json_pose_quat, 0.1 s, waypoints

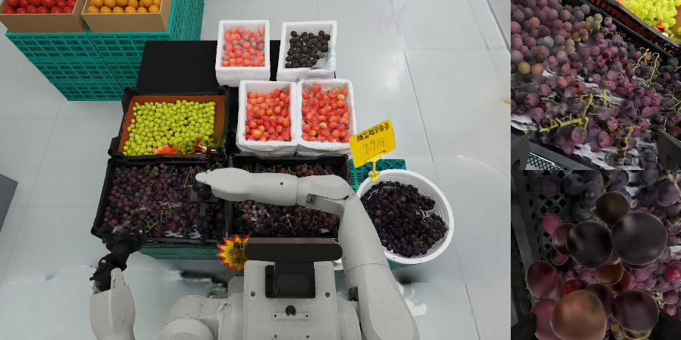R 427 289 187, 0 12 -99, -1 99 12, 67. L 288 534 245, 80 1 -60, 31 -86 40, 89. Camera 63 59 1325, 40 2 -91, 2 -100 -2
{"right": {"position": [0.427, 0.289, 0.187], "rotation": [0.001, 0.004, -0.998, -0.062], "gripper": 0.067}, "left": {"position": [0.288, 0.534, 0.245], "rotation": [0.111, 0.862, 0.235, 0.435], "gripper": 0.089}}

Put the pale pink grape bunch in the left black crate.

{"right": {"position": [0.429, 0.328, 0.155], "rotation": [-0.001, -0.014, -0.998, -0.062], "gripper": 0.065}, "left": {"position": [0.289, 0.534, 0.245], "rotation": [0.112, 0.862, 0.237, 0.434]}}
